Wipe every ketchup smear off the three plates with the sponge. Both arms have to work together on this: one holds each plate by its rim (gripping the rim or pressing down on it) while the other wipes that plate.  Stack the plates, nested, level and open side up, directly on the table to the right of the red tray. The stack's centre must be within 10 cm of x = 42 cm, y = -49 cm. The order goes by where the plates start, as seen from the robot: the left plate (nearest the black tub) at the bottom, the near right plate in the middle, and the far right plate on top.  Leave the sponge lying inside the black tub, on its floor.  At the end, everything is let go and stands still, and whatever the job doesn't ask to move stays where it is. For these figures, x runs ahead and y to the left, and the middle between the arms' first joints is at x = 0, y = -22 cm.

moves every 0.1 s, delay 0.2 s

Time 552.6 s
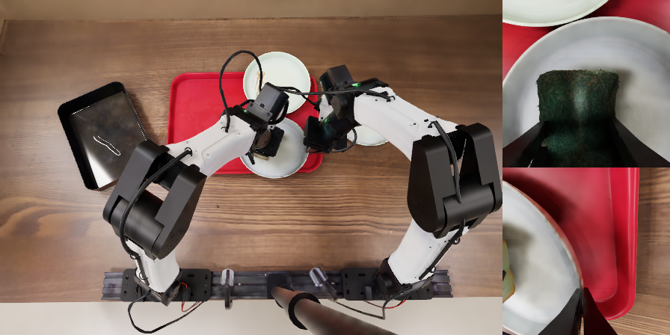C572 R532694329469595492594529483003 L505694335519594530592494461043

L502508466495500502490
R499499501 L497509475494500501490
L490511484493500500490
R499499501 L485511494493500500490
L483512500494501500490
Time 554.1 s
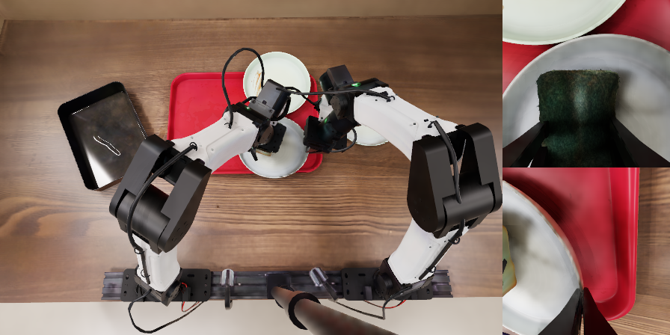C572 R532694329469595492594529483003 L506694338519593531592494462043

L498509464494501503490
L502509464494500502490
L496510474494500501490
R499499501 L490510483493500501490
R499499501 L484512493493500501490
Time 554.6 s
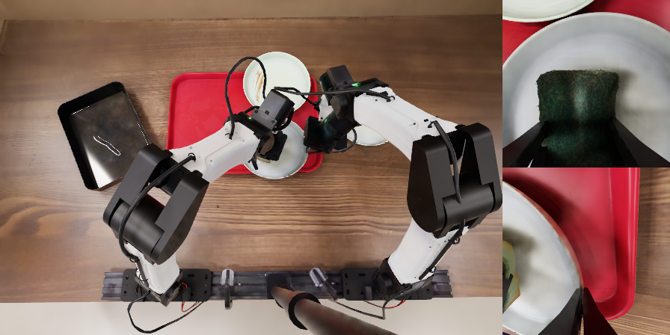C572 R532694329470595492594529484003 L506694333517593532592497461043

L483512499494501500490
L483512504494501500490
L482513507495501502490
L496513509495501503490
L509513509496501504490
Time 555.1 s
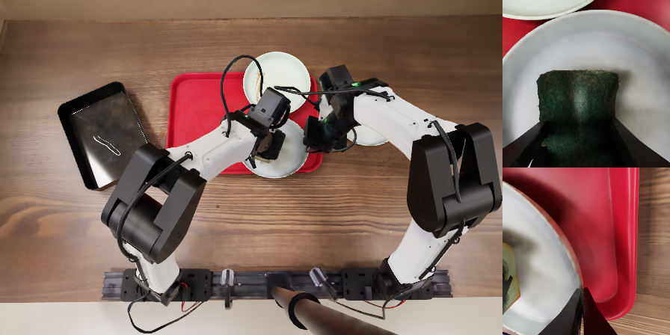C572 R532694329469595492594529482003 L506694334520593530592493462043

L509496505497501504490
L503477499497501503490
L500455496
L501435501
L491438499504500497490
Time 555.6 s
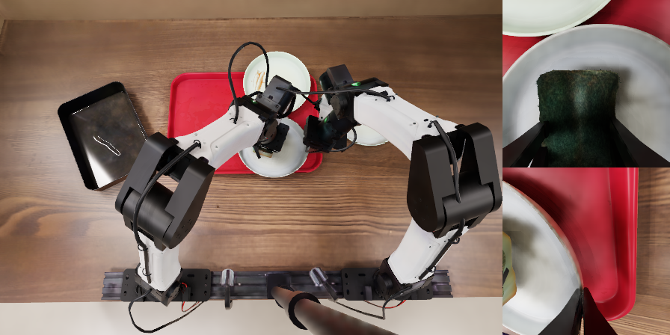C572 R532694329469595492594529482003 L507692337515596524592496461043

L481446496507500496490
L458463485507500497490
L437479475506500499490
L431491470506501501490
L439494472507503501490
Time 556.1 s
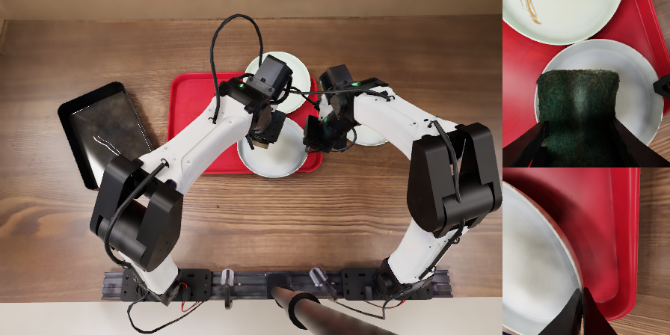C572 R532694329469595492594529482003 L500674335516595528593496463043

L458497477506505501490
L470500481504505501490
L484502486502505500490
L491503488500504500490
L496502490
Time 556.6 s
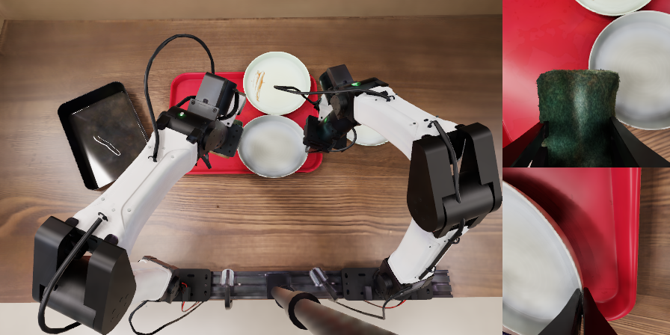C572 R532694329469595492594529483003 L481671329514592537593500463043

L496502491
L496502491
L496502491
L497501493
L499500496
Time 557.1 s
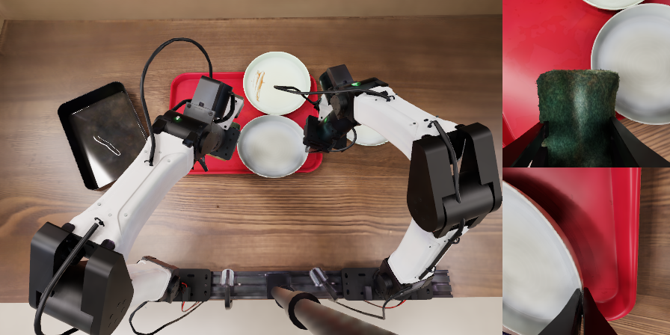C572 R532694329469595492594529483003 L479672327515592537592501461043

L500501498
hold
hold
hold
hold
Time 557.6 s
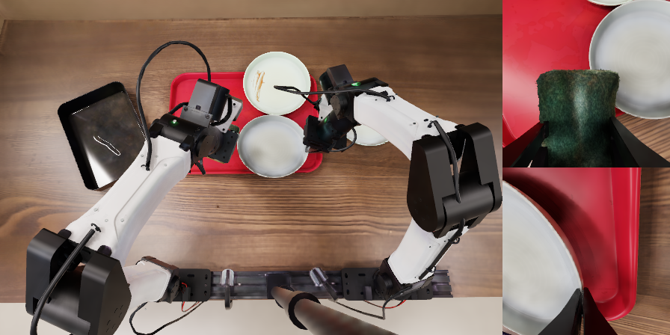C572 R532694329469595492594529483003 L479672326516592537592500460043

R500494500
R500487500
R500471501
R499456505
R498452514506500502498
R499455519509500503498
R520470524508499502498
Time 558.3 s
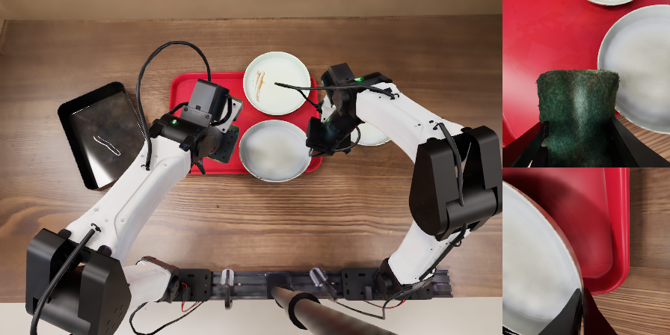C572 R533688325471595485595526481003 L479672326516592537592500460043

R540482528507499502498
R561488536509498502498
R569492538509497501498
R571496537508494500498
R571501537507492500498
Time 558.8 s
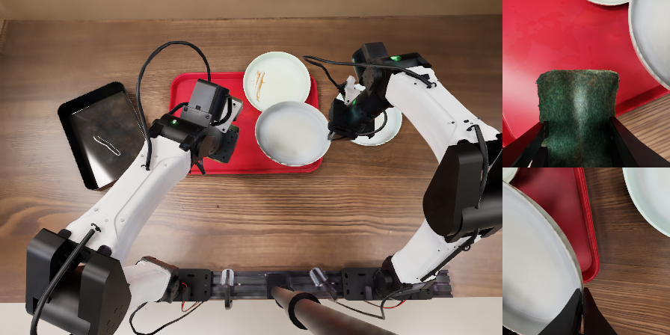C572 R546679333469595492594529481003 L479672326516592537592500460043

R573503536507492499498
R574502536508492499498
R574504535508492499498
R573506534508492499498
R559519527506493499498
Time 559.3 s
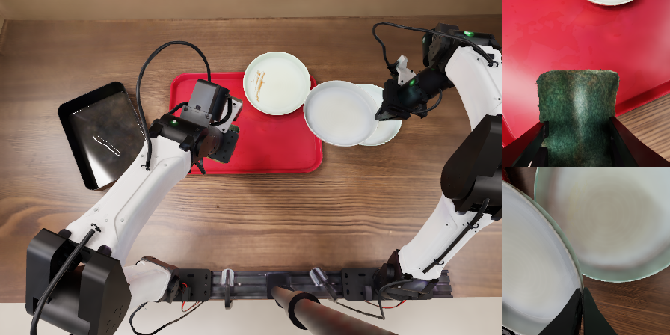C572 R575678346467595498594532486003 L479672326516592537592500460043

R546530521504494499498
R526531512502495499498
R515527508502497499498
R509515506
R507511500
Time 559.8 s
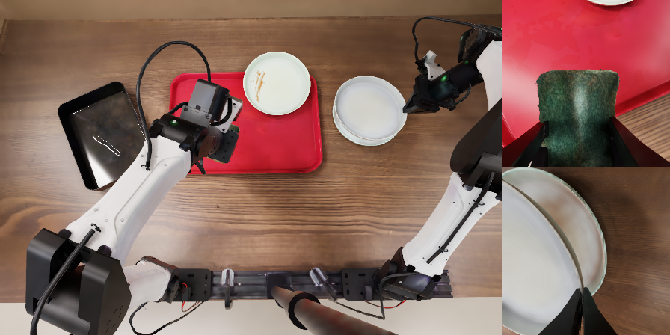C572 R594686353467594501594533493003 L479672326516592537592500460043

R506511497
R506511497
R506510497
R506511497
R505510497
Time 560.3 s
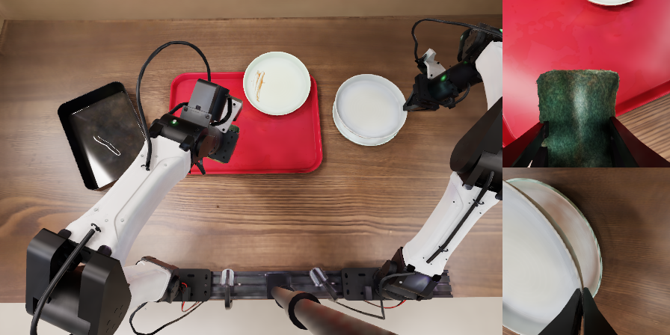C572 R594687355468595503595532495003 L479672326516592537592500460043

R503508498
R501504499
hold
hold
hold
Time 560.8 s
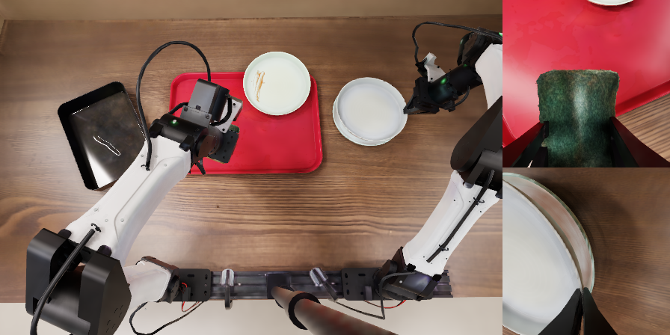C572 R596689354468595501594532494003 L479672326516592537592500460043

R499506501500500498498
R497512501500500496498
R497513499499500496498
R496510498499500497498
R496504500
R495501500
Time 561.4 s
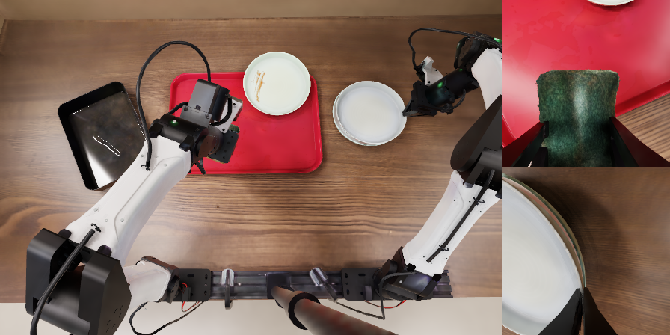C572 R597693354470596502595530494003 L479672326516592537592500460043

R495498501
R495498501
R495498501
R495498501
R495497501
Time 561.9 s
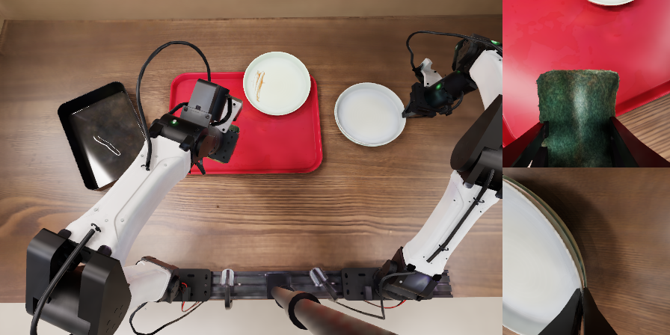C572 R597695354472596502596529494003 L479672326516592537592500460043

R496497501
R497497500
R499497500
R500498500
R500498500
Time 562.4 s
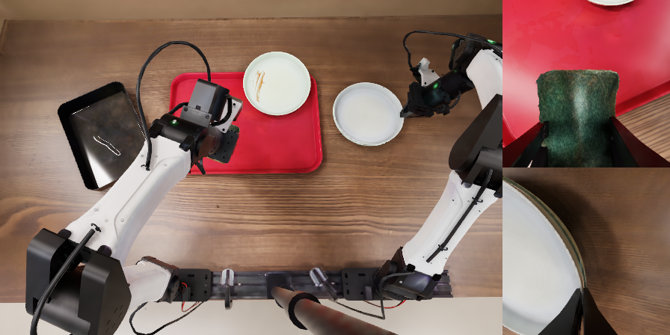C572 R596695354472596501596528494003 L479672326516592537592500460043

R500498500
R500498500
R500498500
R500498500
R500498500
R500498501
R500498501
R501498501
R501498501500500500526
R501498501500500500526
R501498502501500500516
R501498502
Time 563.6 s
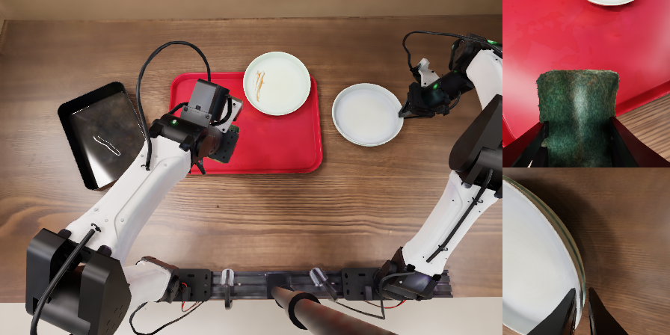C572 R596695354472596501596528493019 L479672326516592537592500460043

R501498502
R501498501
R501489502
R501480502
R502461504
R503445508504500499500
R493453513505500498500
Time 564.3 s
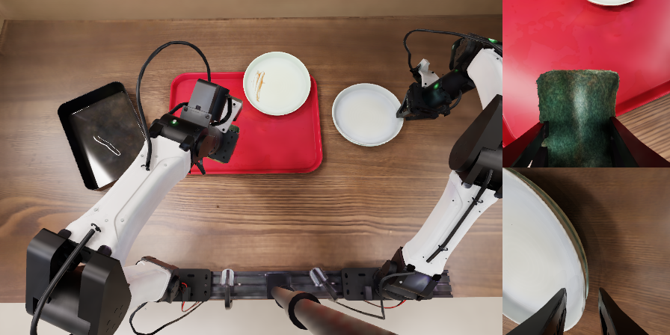C572 R595692352471596498595529493027 L479672326516592537592500460043

R484469517506500498500
R457487520504501500500
R438496523503502501500
R425497526504503502500
R422497525504505503500
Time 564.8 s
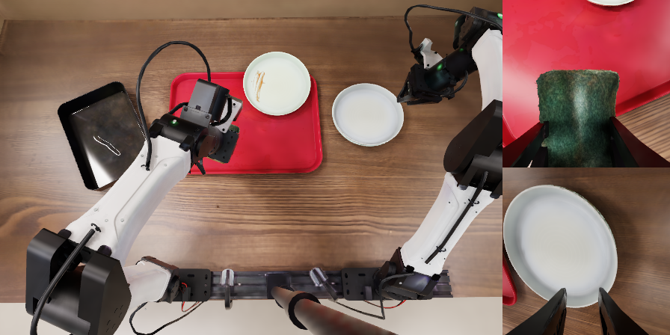C572 R587679357472596502596528496027 L479672326516592537592500460043

R424497524504507503500
R427498524504508503500
R435498524505508503500
R444500524505508503500
R462507518502507502500
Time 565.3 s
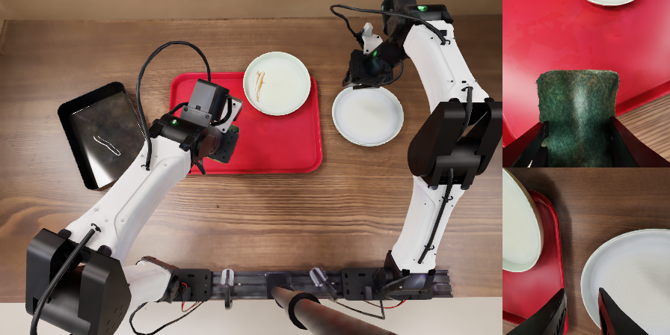C572 R554678368471595511596529500027 L479672326516592537592500460043

R476512514500507501500
R490517510498505500500
R498517508497504500500
R501516507498503499500
R501514506498502499500
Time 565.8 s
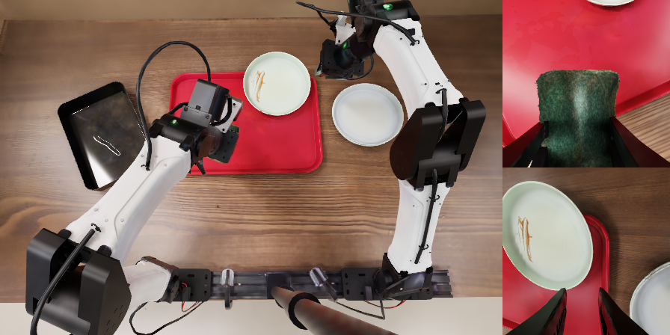C572 R539675373468593518594533498027 L479672326516592537592500460043

R501514506
R501514505
R502513503
R502509502
R502503502
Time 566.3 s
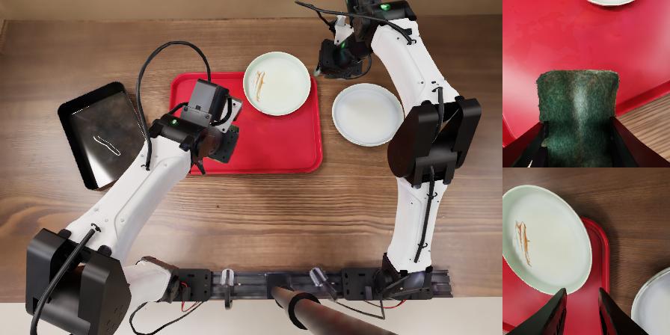C572 R539677374468593517594533496027 L479672326516592537592500460043

R502500502
R501499502
hold
hold
hold
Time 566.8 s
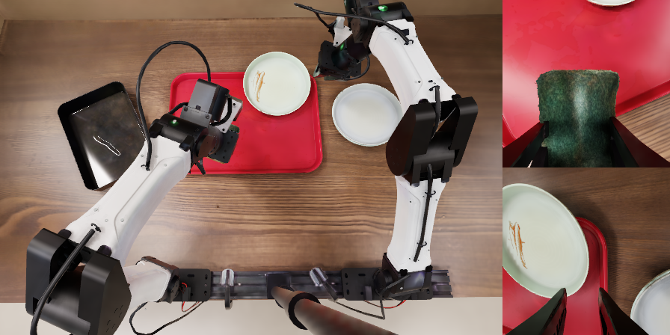C572 R540678374469594517595532495027 L479672326516592537592500460043

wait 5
R499507500500500500494 L503500506
R498514502500499500494 L507500512501502500490
R495528502499498500495 L516500530503504500490
R493542499497498499500 L526498546505506500490
R491546495495497499500 L534495561506509500490
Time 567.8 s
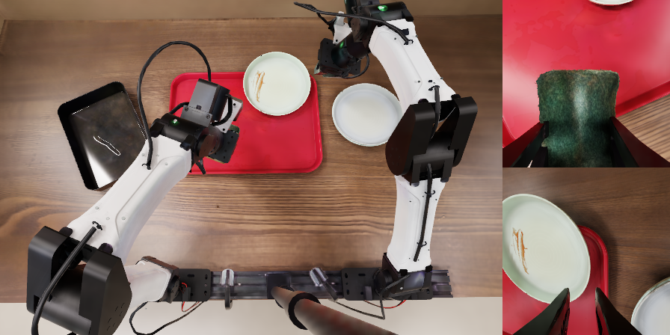C572 R539679377469593520594533496022 L479673327516592536592500460043

R490543492494497499500 L539495565506510501490
R492532492495497499500 L543499567507511501490
R494523492496498499500 L544504566507512501490
R497515492497499499500 L542510564507512501490
R498512492 L541514563507512501490
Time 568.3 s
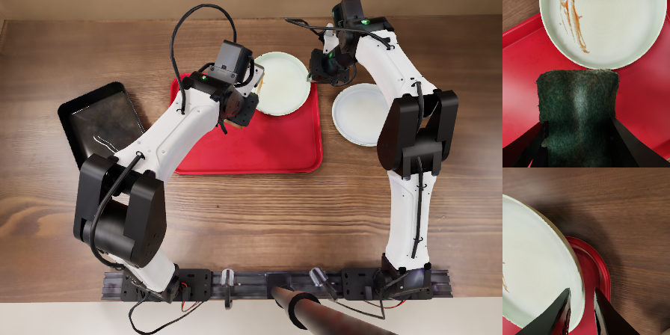C572 R536691379469593519595532497020 L491674351518590540589503454043

R499511491497499499500 L537516553506512500490
R499510490497499499500 L535516544506512500490
R499510490497499500500 L528512530505511500490
R499510490496499500500 L524508522504509499490
R498505493 L519503512503507499490
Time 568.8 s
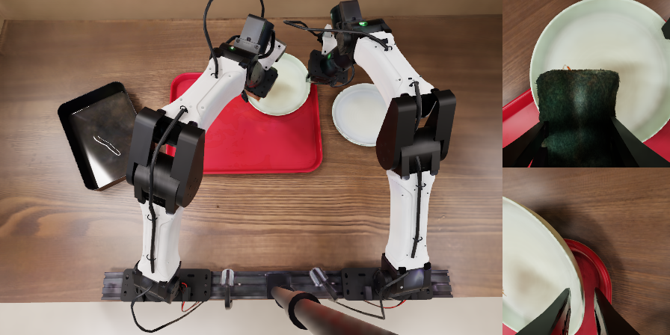C572 R536693379469593519595532498020 L502682374521587544583508445043

R498501496 L516500508502506498490
R499501496 L514499505502505499490
R499501497 L514499504501504499490
R500500498 L513501503501504499490
L513501503501504499490
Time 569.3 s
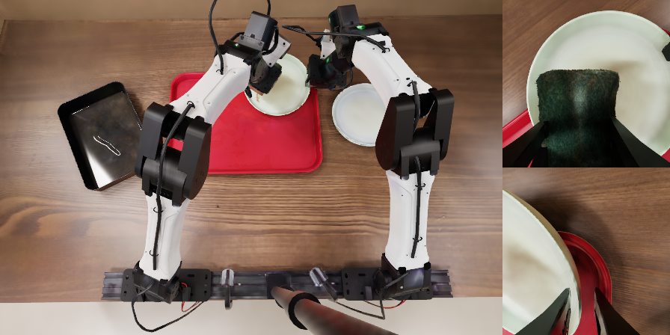C572 R536695377469594516595532497020 L504683377523586545581509442043

L511503501500503499490
L507502501
L503500501
L501498501
L500498501
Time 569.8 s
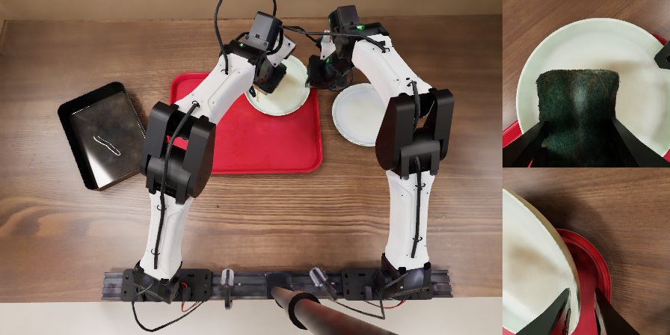C572 R536695377469594516595531497020 L507684377525586545579509439043

hold
hold
hold
R500499501501500500480 L500503501
R500499501501500500480 L499506501
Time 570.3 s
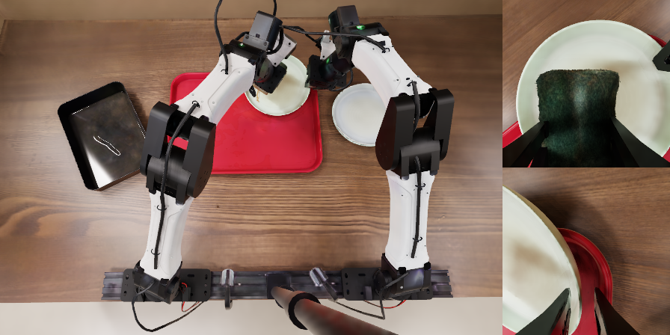C572 R536695377469594515595532497020 L507683378525586545579509439043

R501499500501500500495 L499516501
R501499500 L498527499
R501500500 L497537496498500501490
L495545492496500502490
L493545489494500502490
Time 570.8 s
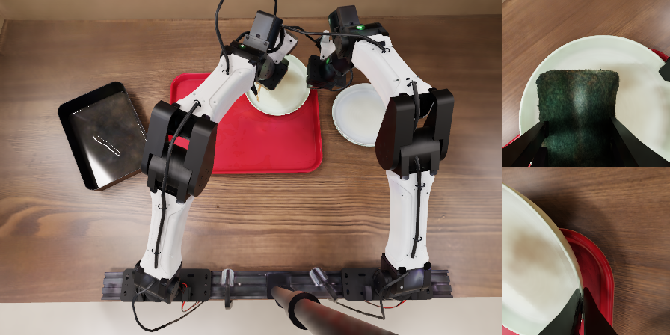C572 R535695377468593516594533498003 L509684381527583550579510440043

L493540489494500502490
L493528484495500502490
L493518479496500502490
L495517474495500502490
L498517469494499503490
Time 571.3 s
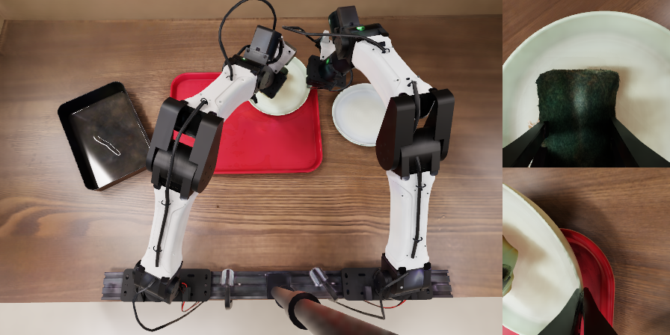C572 R535695377468593516594533498003 L509693381528582550579510440043

L495516477493499503490
L491515486493499503490
L489513494493499502490
L488511501494499502490
L489509511495499501490
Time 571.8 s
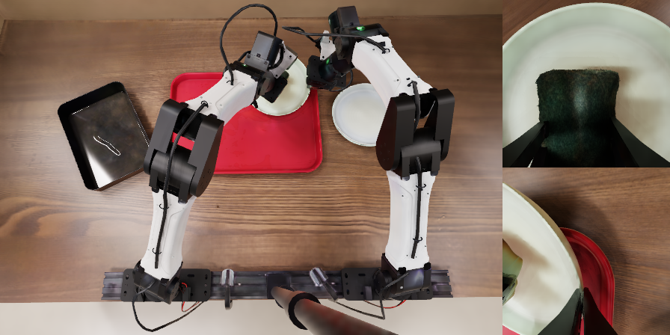C572 R535695377468593516594533498003 L510693378527582550578511439043

L488507521497499501490
L493508519
L498511510497499502490
L493513501497499502490
L486513496497499502490
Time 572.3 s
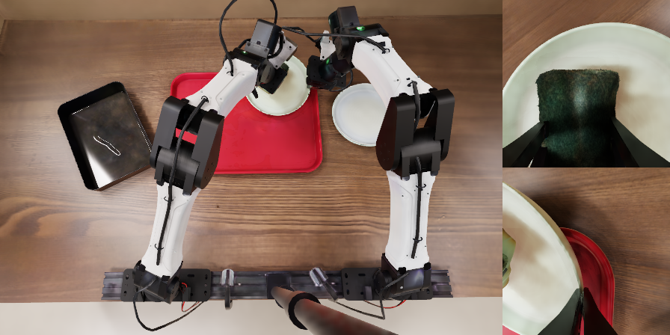C572 R535695377468593516594533498003 L510692384528583548578510438043

L487515485497499502490
L488517474497499502490
L490517468495498502490
L492518465493498503490
L494519467493498503490
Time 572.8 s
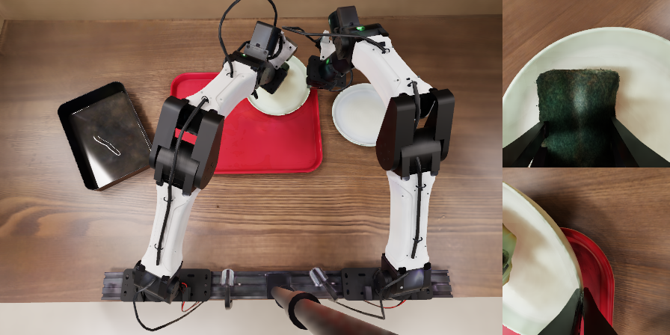C572 R535695377468593516595533498003 L510692384529581551578511438043

L498519467493498503490
L495517477493498503490
L491515486493497502490
L489513494493497502490
L487511500494498501490
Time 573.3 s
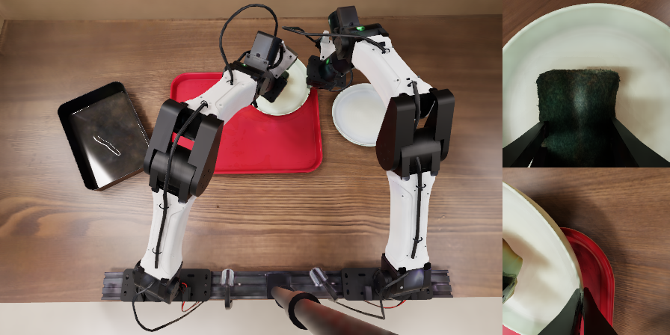C572 R535695377468593516595533498003 L510693379528582551578512438043

L489509511495498501490
L489507521496498501490
L494507519497498501490
L499510510497498501490
L499495502497498501490
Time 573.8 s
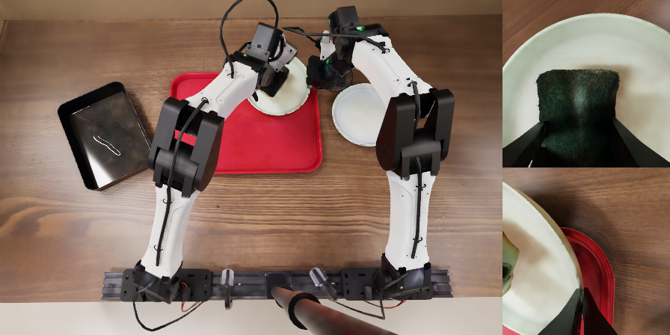C572 R535695377468593516595533498003 L510692383528583548578510438043

L497478499497498501490
L495456499
L497438503
L488444499
L478455495503498499490
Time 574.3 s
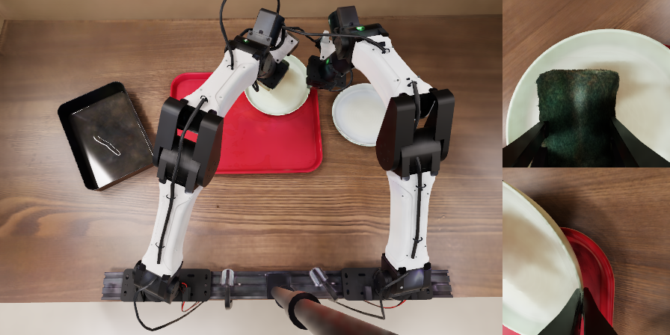C572 R535695377468593516595533498003 L509686383525586543578508438043

L456472480497499500490
L436477469493499500490
L431479469491499500490
L439480471491500500490
L460484476493501499490
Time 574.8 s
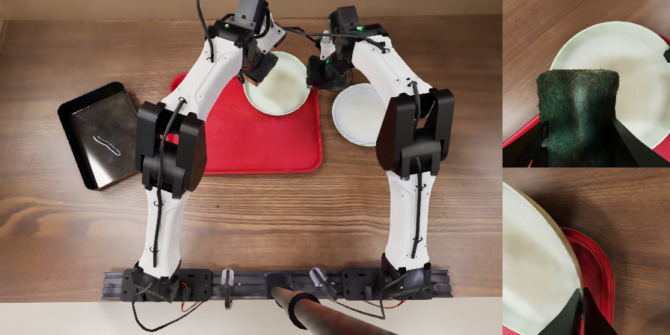C572 R535695377468593516595533498003 L498676379525588539579505439043

L475489478494502499490
L487490483496502499490
L492489487
L494488491
L494487492
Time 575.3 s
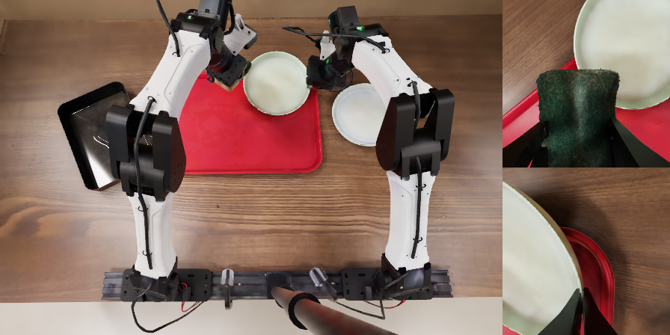C572 R535695377468593516595533498003 L484675374524592531579500438043

L493487492
L493487492
L494488494
L496492495
L498499497
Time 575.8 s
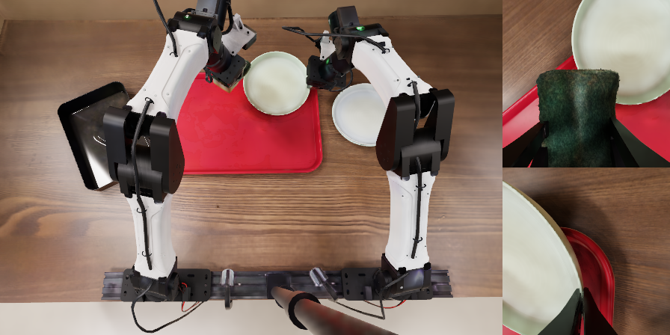C572 R535695377468593516595533498003 L484673372525592531579499438043

L499504497
L499505498
L500503499
hold
hold
